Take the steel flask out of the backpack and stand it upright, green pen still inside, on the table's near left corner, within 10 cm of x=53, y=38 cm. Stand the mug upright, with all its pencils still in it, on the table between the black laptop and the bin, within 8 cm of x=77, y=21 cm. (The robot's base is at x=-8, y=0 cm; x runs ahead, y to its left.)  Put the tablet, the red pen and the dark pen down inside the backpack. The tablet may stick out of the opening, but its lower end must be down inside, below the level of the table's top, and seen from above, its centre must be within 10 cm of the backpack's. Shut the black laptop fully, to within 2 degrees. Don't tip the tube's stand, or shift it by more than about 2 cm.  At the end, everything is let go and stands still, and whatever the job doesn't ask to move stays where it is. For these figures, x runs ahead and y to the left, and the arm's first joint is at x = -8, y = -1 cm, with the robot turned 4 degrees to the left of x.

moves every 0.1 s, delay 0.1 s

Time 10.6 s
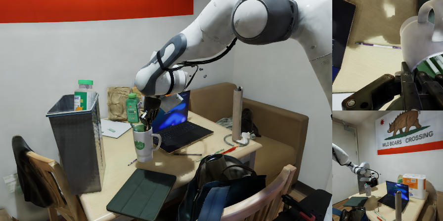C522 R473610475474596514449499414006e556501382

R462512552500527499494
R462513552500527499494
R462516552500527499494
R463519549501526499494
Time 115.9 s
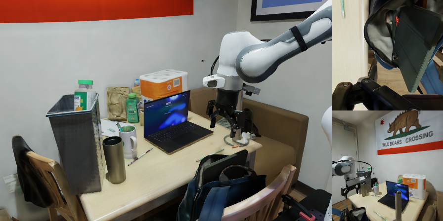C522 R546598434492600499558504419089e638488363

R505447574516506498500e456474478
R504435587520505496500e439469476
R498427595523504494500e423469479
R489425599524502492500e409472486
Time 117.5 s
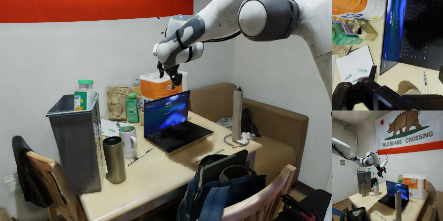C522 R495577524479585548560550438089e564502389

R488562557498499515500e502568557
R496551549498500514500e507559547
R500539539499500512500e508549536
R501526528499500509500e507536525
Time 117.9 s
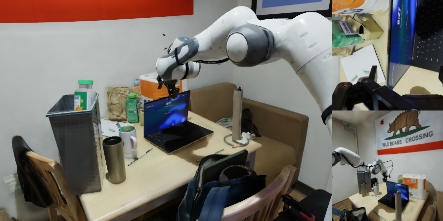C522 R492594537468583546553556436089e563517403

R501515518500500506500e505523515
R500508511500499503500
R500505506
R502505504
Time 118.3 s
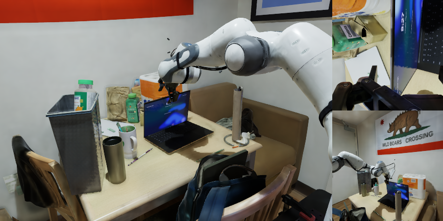C522 R491596541465581547550558436089e564523407

R504507503
R505509502
R505509502
R504506501
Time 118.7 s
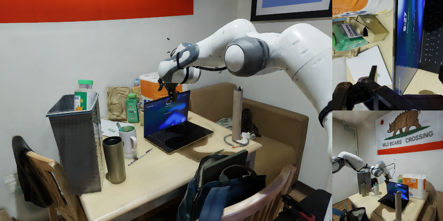C522 R492597542464581546550558436089e564524407

R502503500
hold
R499498499
R499498499
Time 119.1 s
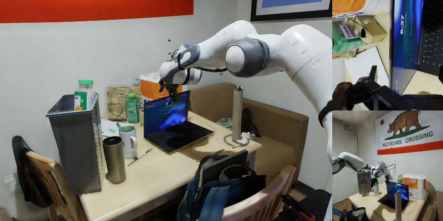C522 R492598542464581546550558436089e565524408

hold
hold
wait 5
R495512506
R490525512
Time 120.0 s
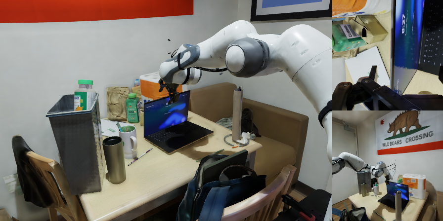C522 R492598542464581546550558436089e565526409

R484536520
R485532520
R488531517
R491527514
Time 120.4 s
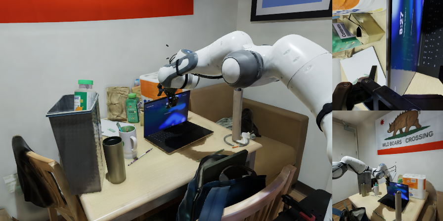C522 R489607545463582544551557436089e563534411

R502519500500502499500
R512512487498502497500
R522508475495502495500
R530506465492502493500
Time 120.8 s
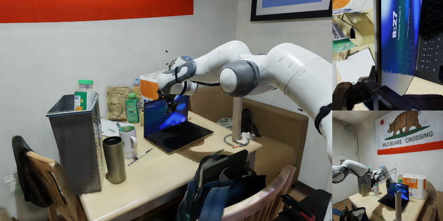C522 R490612545464583543551556435089e563537411

R533507461491502492500
R537511456489501490500
R541515452488501488500
R539515454488501488500
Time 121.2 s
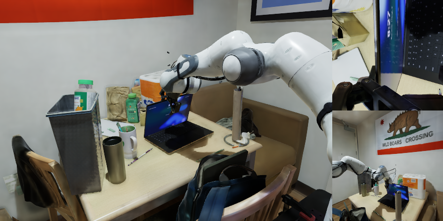C522 R496613537468587537554549431089e564528409

R540520452487501487500
R541523452486501487500
R537522456488502487500
R536526458488502488500
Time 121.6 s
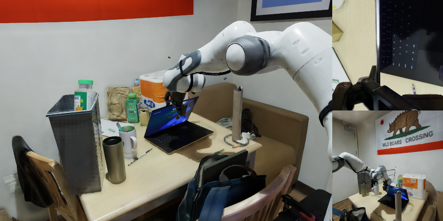C522 R504618527476594526559535427089e565522407

R535529459489502488500
R532527463490502489500
R531531465491502489500
R529533467491502489500
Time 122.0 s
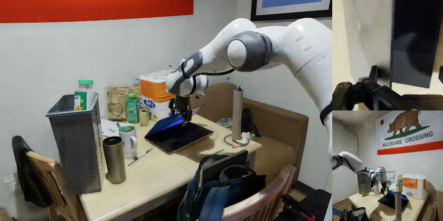C522 R511627518484597516561522424089e565519406

R526531471492502490500
R524534474492502490500
R522539478492502490500
R520537482493502490500
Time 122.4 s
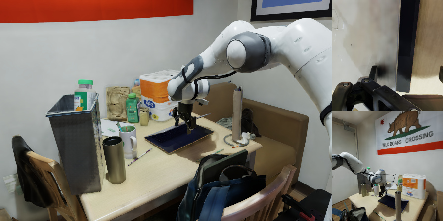C522 R516636510491599507563511423089e565520406

R517538487494502491500
R513535493496502491500
R510530497497502492500
R508525501498502492500
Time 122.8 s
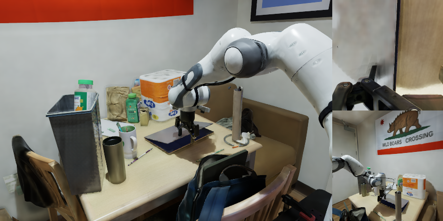C522 R520646505496600500563502422089e564524407

R506519503499502494500
R505515505499501494500
R505513506500501495500
R505512506500501495500
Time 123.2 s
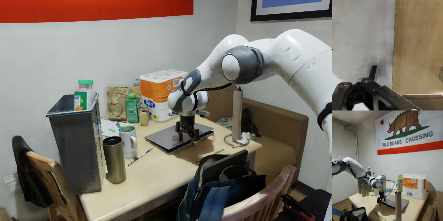C522 R520651504498600497563499422089e563528408

R505513506500501495500
R505513506500502495500
R505513506500502495500
R505511506501502495500
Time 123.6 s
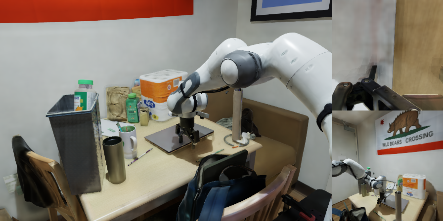C522 R520654504500600495563496422089e562531409

R505508506502501495500
R505505506502501496500
R505505505502501496500
R505505505502502496500
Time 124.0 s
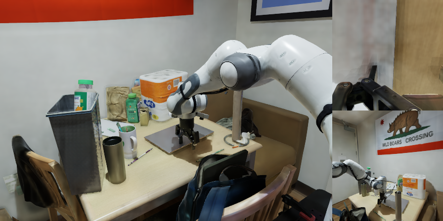C522 R520655504500600494563495422089e562532410

R505505505502502496500
R504505505501501496500
R504505503
R503505502
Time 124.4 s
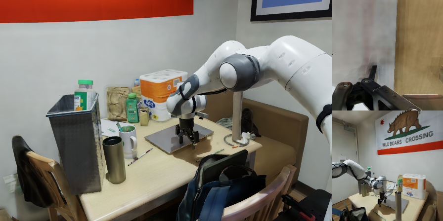C522 R521655505503600496562495422089e562533410

R502506501
R502506500
R502506499
R502506499
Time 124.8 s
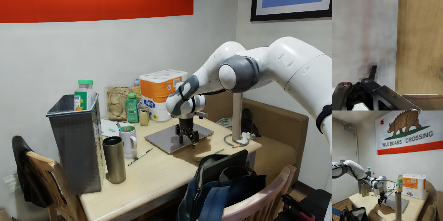C522 R521654505504600496562494422089e561533410

R502506499
R502506499
R502506499
R502506499
R504484494
R507462490
R509441485
R509421479
R506429478
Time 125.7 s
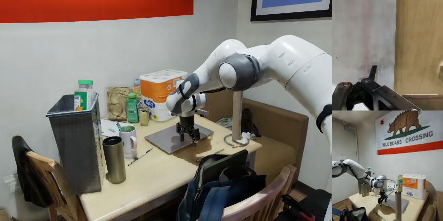C522 R523648506505600497562494421089e562529408

R506425473
R508425470
R507442472
R505457475
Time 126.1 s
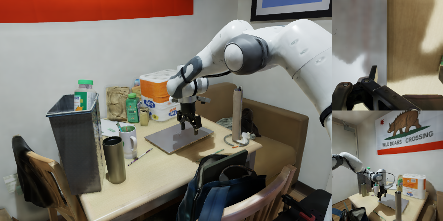C522 R524630504505600497561494421089e564518404

R503473478
R502484482
R501488484
R501488487
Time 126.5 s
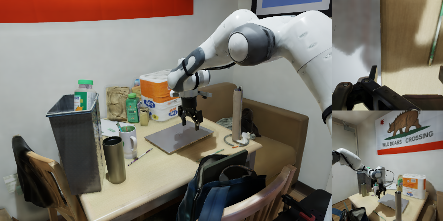C522 R525626501505600496561493421089e565513401

R501490490
R501493493
R501498496
R500502499
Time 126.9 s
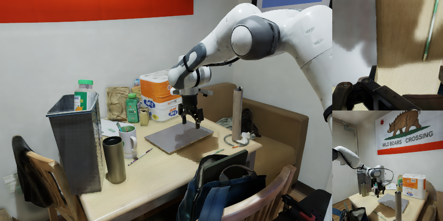C522 R525622498505600495561493421089e566510399

R499504502
R498504503
R497503504
R497502504
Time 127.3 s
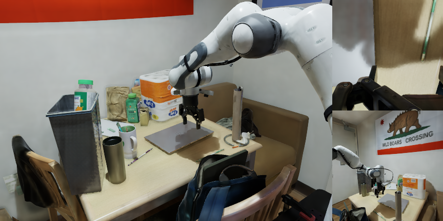C522 R526623498505600495561494421089e566509399

R498502504
R499502504
R499502504
R499502503
R499502503
R499501503
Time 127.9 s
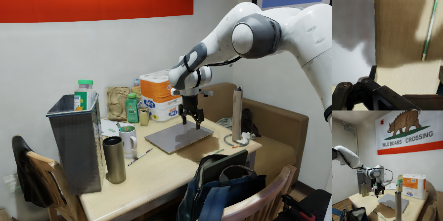C522 R525623498504600496562494422089e566509399

R499500503
R499500502
hold
hold
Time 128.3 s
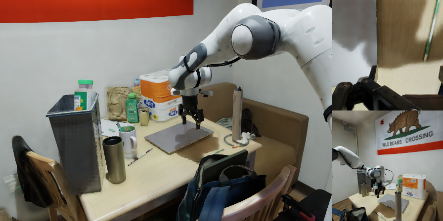C522 R525624499504600496562494422089e566510399

hold
R500499498
R500499498
R501499498
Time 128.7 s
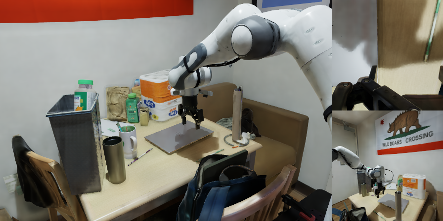C522 R525624499504600496562494422089e566510400

done
